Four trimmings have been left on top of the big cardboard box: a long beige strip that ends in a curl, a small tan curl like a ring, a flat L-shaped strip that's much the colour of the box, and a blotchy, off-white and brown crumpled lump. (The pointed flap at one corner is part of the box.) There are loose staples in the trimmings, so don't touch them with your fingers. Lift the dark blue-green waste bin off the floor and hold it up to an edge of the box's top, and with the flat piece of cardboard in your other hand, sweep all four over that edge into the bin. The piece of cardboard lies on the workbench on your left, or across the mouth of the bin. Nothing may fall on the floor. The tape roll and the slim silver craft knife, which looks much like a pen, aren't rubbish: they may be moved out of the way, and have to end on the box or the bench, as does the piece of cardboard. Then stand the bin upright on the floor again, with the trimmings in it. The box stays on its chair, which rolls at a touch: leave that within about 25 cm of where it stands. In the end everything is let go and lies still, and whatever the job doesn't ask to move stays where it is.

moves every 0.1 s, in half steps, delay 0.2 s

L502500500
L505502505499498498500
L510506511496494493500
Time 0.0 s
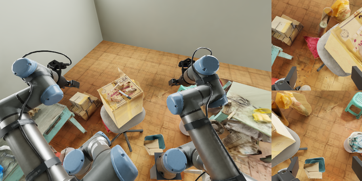C550 R565639373500588547600500502087 L397639369502588547600497501088

L517510516494492490500
L524512522493490488500
L530516528489488487500
L537520533487484485500
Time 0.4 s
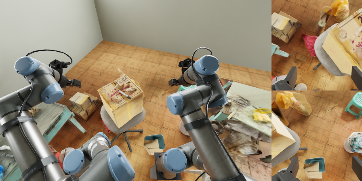C550 R565639373500588547600500502087 L399640371505589544600493504088

L545524537485482484500
L552526539483480484500
L558530541481478485500
L566534542478476487500
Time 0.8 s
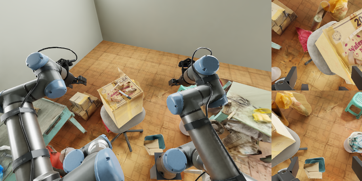C550 R565639373500588547600500502087 L406644377509592538598484515088

L574540544478476489500
L582542544478474489500
L589546542480474491500
L596548537479472495500
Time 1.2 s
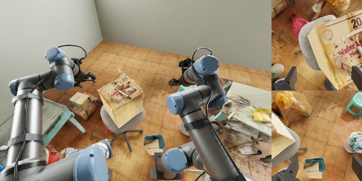C550 R565639373500588547600500502087 L419651385513596527592479532088

L601550534478474499500
L604552529479474501500
L605554525481474502500
L606556519483474504500
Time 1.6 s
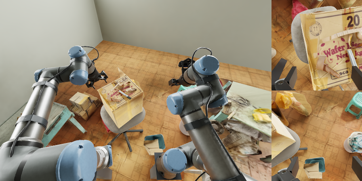C550 R565639373500588547600500502087 L436660391512598515585482550088

L605554515485476505500
L603552508488478507500
L596550502490478508500
L589548498492480508500
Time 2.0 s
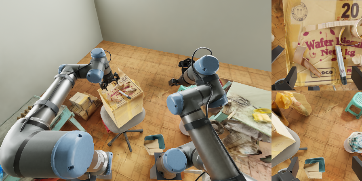C550 R565639373500588547600500502087 L455670394508599506576490564088

L579542496492482506500
L569536496494486507500
L557528495497488505500
L542522496497492505500
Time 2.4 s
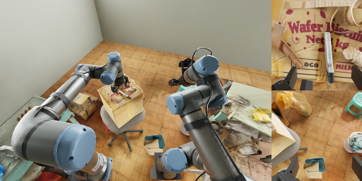C550 R565639373500588547600500502087 L470678394503600501568497573088

L525514498
L511506498
hold
hold
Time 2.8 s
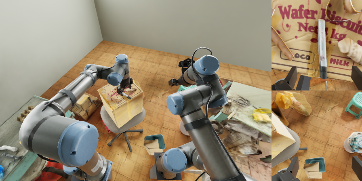C550 R565639373500588547600500502087 L477682393500600499565500576088

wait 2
L500508500502500500460
L502514500502500500460
L502520500502500500460
L502520500500500500462
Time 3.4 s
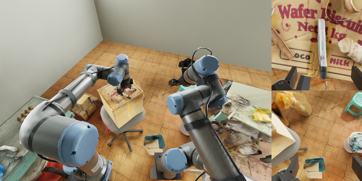C550 R565639373500588547600500502087 L477683393500600500565500576078

L500528500500500500478
L500530502500500500484
L500532502
L500532502
